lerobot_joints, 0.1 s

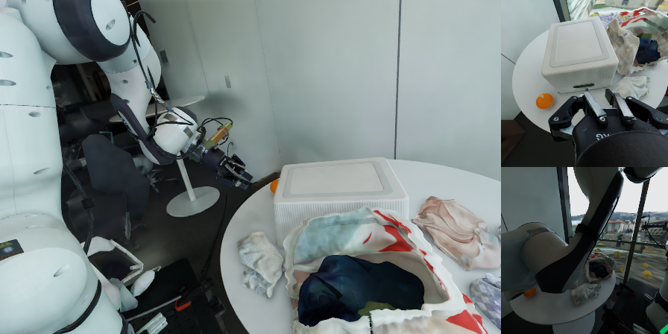R joints 21 18 30 -125 -64 115 -36, 458 302 186, 53 -48 -69, -75 -65 -12, 45. Camera 188 -392 556, 36 85 -40, 87 -46 -20
{"j1.pos": 21.1, "j2.pos": 17.5, "j3.pos": 30.0, "j4.pos": -124.8, "j5.pos": -64.2, "j6.pos": 114.9, "j7.pos": -35.6, "grip.pos": 51}

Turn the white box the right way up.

{"j1.pos": 30.2, "j2.pos": 34.2, "j3.pos": 25.4, "j4.pos": -114.1, "j5.pos": -75.5, "j6.pos": 101.9, "j7.pos": -28.8, "grip.pos": 51}
